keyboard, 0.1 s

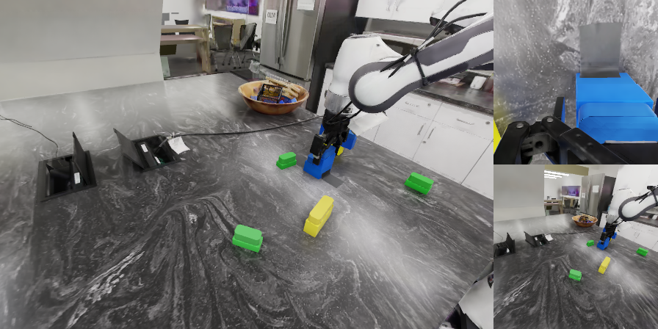R 262 405 619, -1 100 2, -78 0 -63, 87. Camera 464, 2 57 82, 100 -4 0

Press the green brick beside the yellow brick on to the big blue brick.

> r9
